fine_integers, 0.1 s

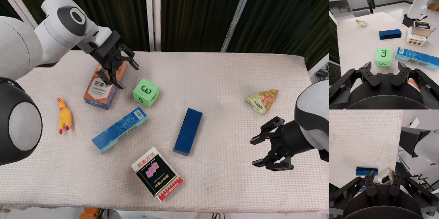R 317 -277 192, -9 49 -87, -98 11 17, 54. L 608 94 99, -37 -61 -70, -85 52 0, 85. Camera 168 -22 837, 39 -1 -92, -1 -100 0
31706,-27690,19244,-18330,21334,6472,5422,60783,9396,9937,11730,-21013,4946,8453

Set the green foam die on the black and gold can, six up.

31840,-27834,19110,-18427,21406,6530,5416,61005,9556,9621,11717,-21023,4910,8464
